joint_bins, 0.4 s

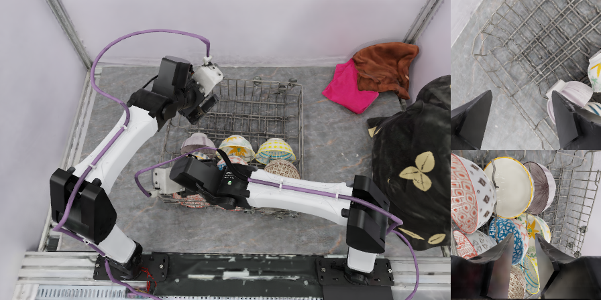R joints 72 106 90 -34 26 -36, 226 110 188, 58 43 -70, 77 0 64, 29. L joints -24 93 84 -33 2 29, 417 140 233, 67 -34 -66, -67 -66 -34, 73. Camera -143 26 978, 48 2 -88, 2 -100 -2

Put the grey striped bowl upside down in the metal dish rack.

121 167 172 121 139 117 83 141 113 130 120 139 105 222
